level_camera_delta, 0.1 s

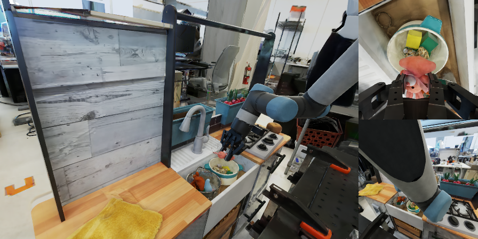R 226 405 599, -35 92 -16, 35 -3 -94, 32. Camera 429, 3 40 91, 100 -9 0

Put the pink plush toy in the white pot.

R513508505502493503468
